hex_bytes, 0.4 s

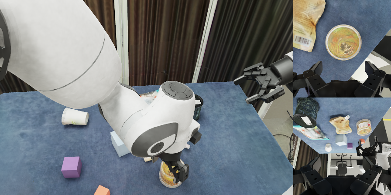R 319 461 528, -83 55 -9, 10 -1 -99, 85. L 75 629 344, 1 100 -1, 67 -1 -74, 85. Camera 722, 2 68 73, 100 -3 0

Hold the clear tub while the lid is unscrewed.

7F080980280080080000480A7F49BF82480580B003
